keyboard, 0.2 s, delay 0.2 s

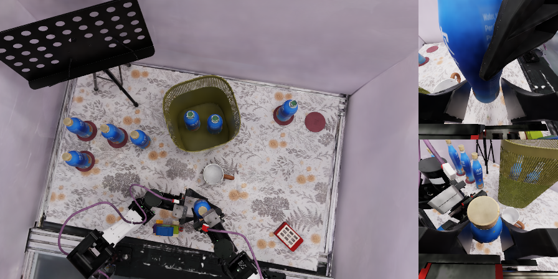R -30 1306 -47, -53 23 82, 84 2 54, 52. L -25 1389 -58, 97 5 -22, -22 7 -97, 63. Camera 1547, 0 99 14, 100 0 0

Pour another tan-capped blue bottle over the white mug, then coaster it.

R> x39 L> a33 f8 w3 k1 j1 z24
